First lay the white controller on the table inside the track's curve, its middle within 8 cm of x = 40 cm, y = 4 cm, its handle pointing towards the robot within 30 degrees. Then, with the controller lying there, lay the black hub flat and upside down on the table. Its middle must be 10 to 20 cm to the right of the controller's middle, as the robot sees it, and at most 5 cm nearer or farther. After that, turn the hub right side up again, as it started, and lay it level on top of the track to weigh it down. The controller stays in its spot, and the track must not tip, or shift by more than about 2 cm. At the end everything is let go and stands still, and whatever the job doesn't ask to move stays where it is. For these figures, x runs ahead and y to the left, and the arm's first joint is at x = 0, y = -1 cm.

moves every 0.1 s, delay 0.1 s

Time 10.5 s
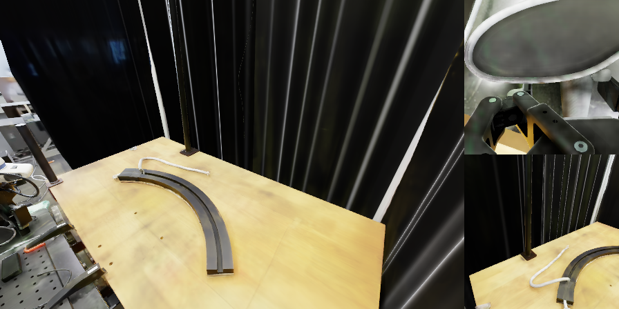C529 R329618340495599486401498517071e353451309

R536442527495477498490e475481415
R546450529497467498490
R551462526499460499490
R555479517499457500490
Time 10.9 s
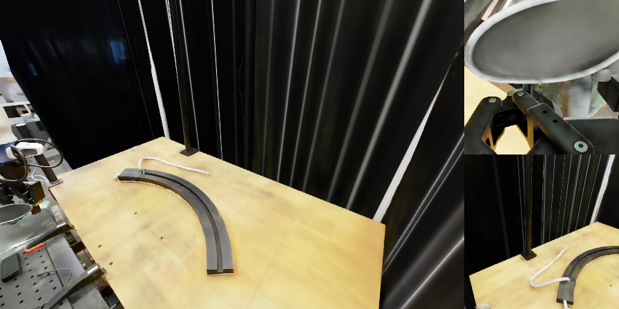C529 R339604350501599483400499490071e352447294

R558491511499455500490
R560498508498454501490
R560501507498454501490
R559503507499454502490
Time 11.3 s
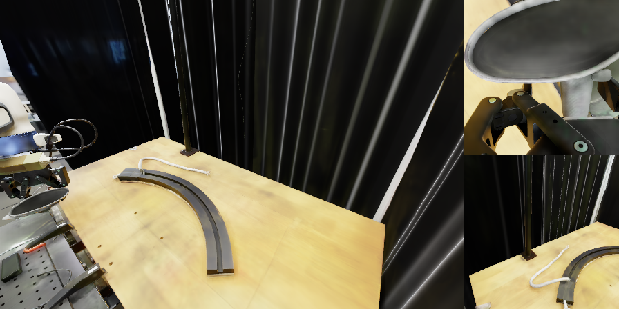C529 R356602354509598485415500448071e354446292

R557504508499454503490
R557506509499453503490
R556506509500453503490
R556506510500453504490
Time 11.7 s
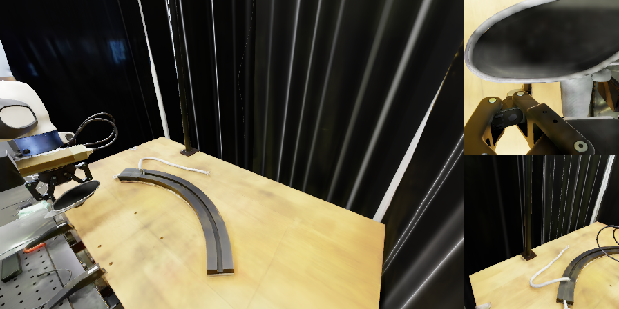C529 R373603357514598489447498415071e359446294

R556506511499454504490
R556506512499454503490
R557506514499454503490
R556507515499453503490
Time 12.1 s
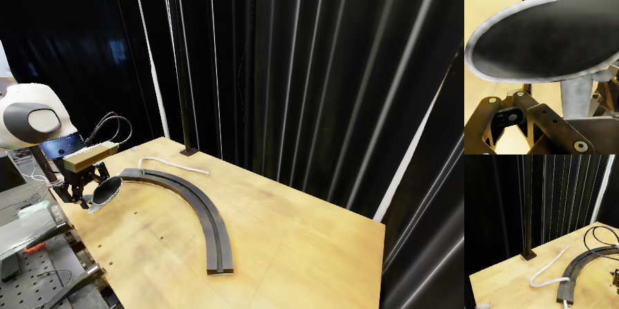C529 R389605359515599495490496401071e367447298

R555509516499453503490
R549517515500453504490
R544525515501454505490
R534534513502458505490
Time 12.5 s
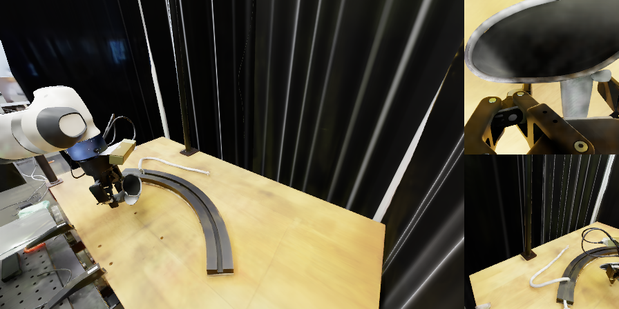C529 R404608362515599501535495407071e378450302

R527539512502461506490
R518537511502472505490
R513532510502480504490
R508524510502488503490
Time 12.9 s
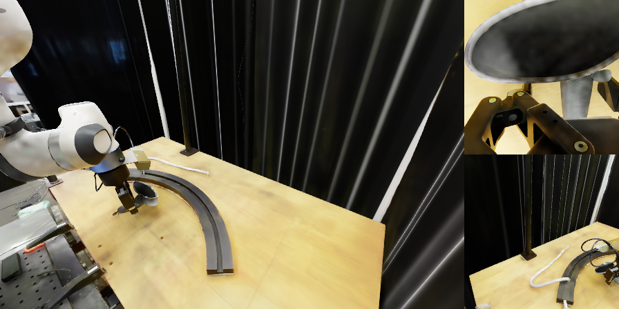C529 R410618363509599505562498421071e390456309

R505517509502493501490
R503510509501495500490
R503506509501497500490
R502503509
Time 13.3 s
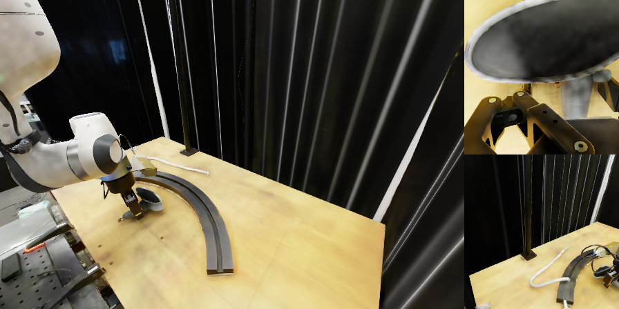C529 R411623363508600505566499425071e395460313

R503501507
R503501506
R502501505
R502501505502500500517
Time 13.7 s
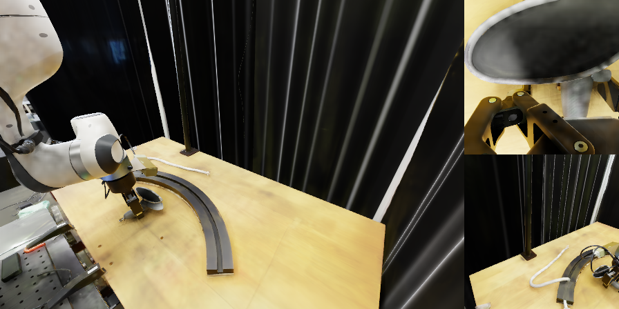C529 R411623364508600505567499425071e395461314

R502501505502500500517
R502501505501500500517
R501500504501500500512
hold
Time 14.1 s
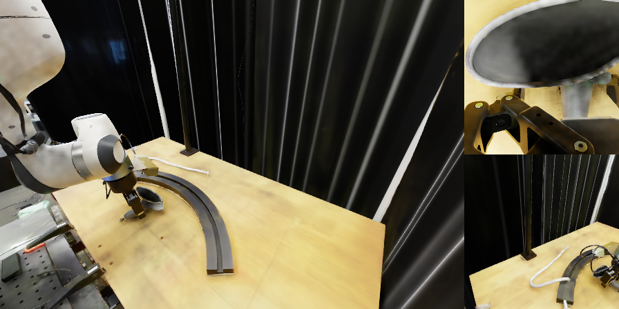C529 R411623365508599507567500426088e395461314

hold
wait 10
R499499498
R499498497499500501500
R497496494
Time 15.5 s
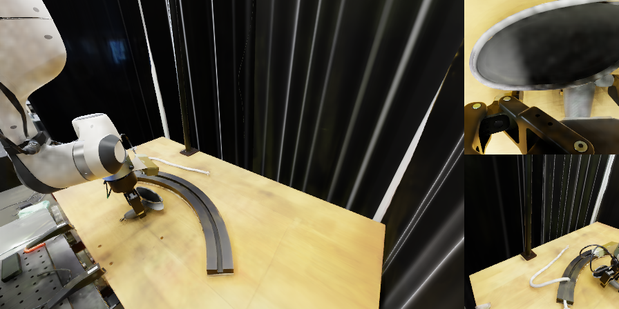C529 R411623365508599507567500426088e395461314

R495493492498500502500
R493488487496500503500
R493483484495499503500
R493474480491499503500
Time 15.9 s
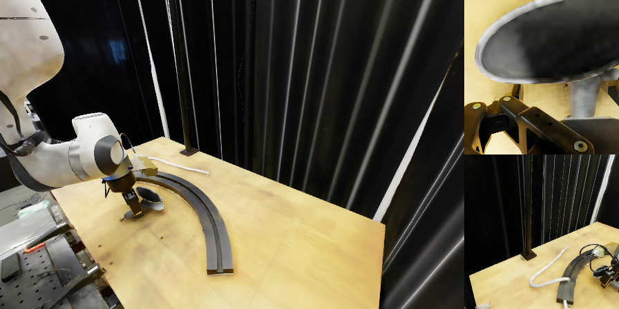C529 R409622365504600506565502424088e395460311

R492468477488498503500
R490461476485501503500
R487456475483503503500
R483458476482511503500
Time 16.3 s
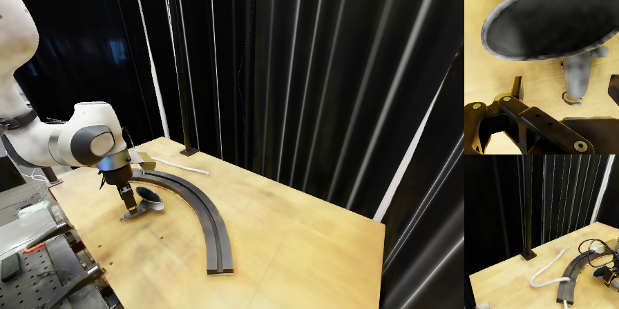C529 R406614362500600495562496422088e390454304

R480461478483518503500
R479469481484526502500
R478475485486533501500
R479481489486538499500
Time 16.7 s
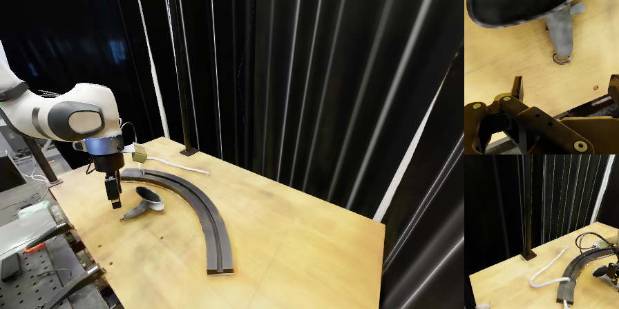C529 R401605357495598481542484411088e379450300

R477484492486541498500
R476485494486542498500
R475485496486542498500
R475485495486542498500
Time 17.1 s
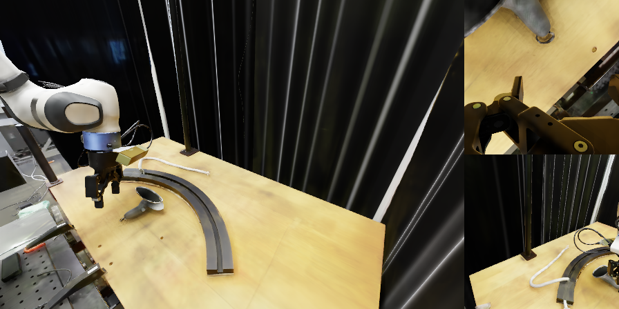C529 R396602354489595472500472404088e376449300

R475485494486541497500
R475486491485540495500
R475486488484539493500
R476485487483539492500
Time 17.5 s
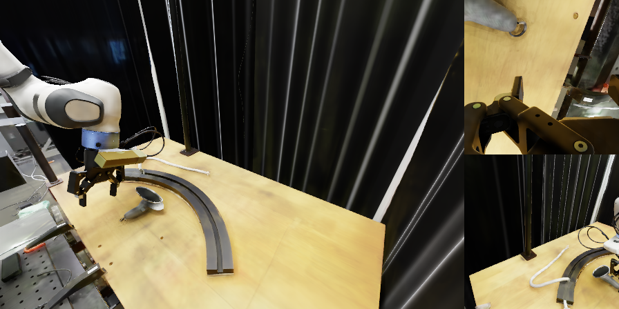C529 R390601351482592465460461417088e375449300

R476485486482539491500
R476485485481539492500
R476485485480539493500
R477486484481539493500
